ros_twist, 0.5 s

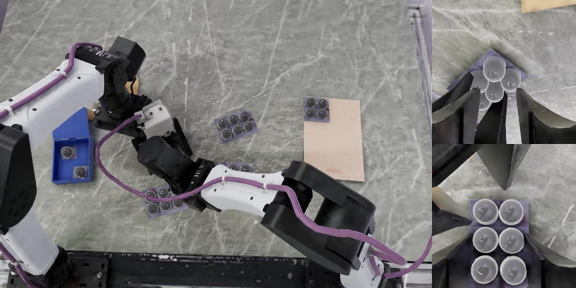R 288 118 29, 71 44 -56, 53 -85 0, 50. L 314 154 57, -1 0 -100, 97 -25 -1, 36. Camera 15 -10 833, 33 0 -94, 3 -100 1

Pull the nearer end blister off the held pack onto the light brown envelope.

right_twist: {linear: {x: 0.000, y: 0.000, z: 0.000}, angular: {x: 0.00, y: 0.00, z: -0.01}}
right_gripper: {position: 0.045}
left_twist: {linear: {x: 0.000, y: -0.001, z: 0.002}, angular: {x: 0.00, y: 0.00, z: 0.00}}
left_gripper: {position: 0.037}
